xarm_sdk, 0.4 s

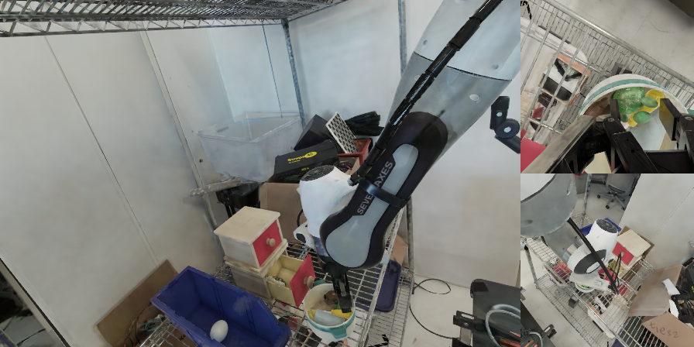R 584 -52 64, -3 1 -100, -57 82 3, 43. Camera 349 346 615, 66 -66 -36, -75 -61 -25
arm.set_servo_cartesian([584.4, -52.1, 63.9, 178.5, -1.2, -145.3])
arm.set_gripper_position(416)

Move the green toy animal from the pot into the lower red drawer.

arm.set_servo_cartesian([587.2, -52.3, 48.7, 180.0, -0.3, -146.5])
arm.set_gripper_position(414)
